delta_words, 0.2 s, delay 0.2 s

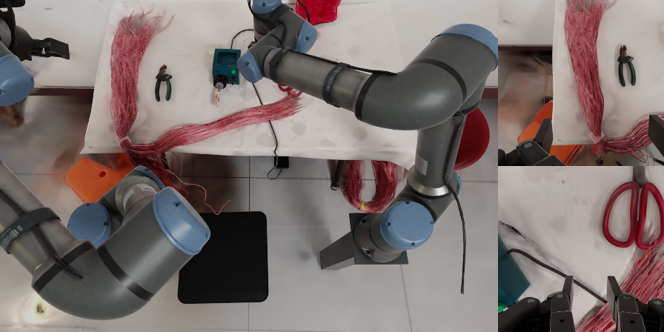R 49 914 728, 5 100 8, 83 1 -56, 33. L -493 619 537, -1 87 48, 100 0 2, 87. Camera 1038, -1 93 37, 100 2 0

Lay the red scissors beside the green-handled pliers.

R right 87 down 40 near 5 tipnear 2 cw 5 tipleft 1 open 1 L open 1
